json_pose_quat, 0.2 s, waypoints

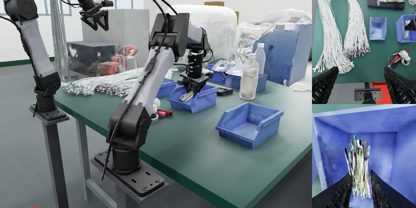R 502 -41 51, 20 20 -96, 4 -98 -20, 35. L 279 300 313, 48 -2 -88, -3 -100 1, 94. Camera -289 -683 357, 63 70 -33, 74 -67 0
{"right": {"position": [0.502, -0.041, 0.051], "rotation": [0.102, -0.989, -0.010, -0.104], "gripper": 0.035}, "left": {"position": [0.279, 0.300, 0.313], "rotation": [0.009, 0.969, -0.014, 0.245], "gripper": 0.094}}

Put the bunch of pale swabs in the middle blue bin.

{"right": {"position": [0.498, -0.038, 0.033], "rotation": [0.104, -0.990, -0.012, -0.093], "gripper": 0.029}}
